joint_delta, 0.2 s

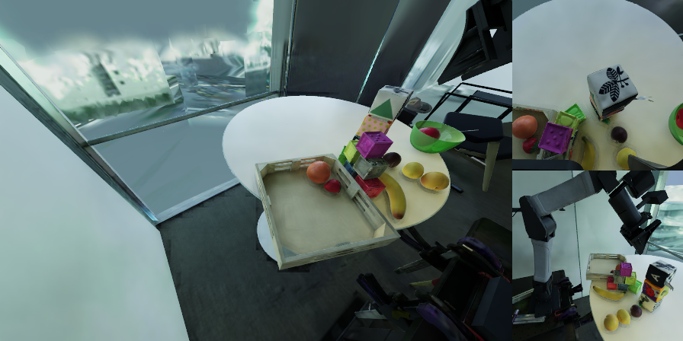R joints -23 103 124 -70 -5 -7, 384 -156 313, 64 -18 -75, -26 -97 1, 74. Camera 307 422 423, 58 -39 -72, -56 -83 0

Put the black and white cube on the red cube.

R510498500456528542500
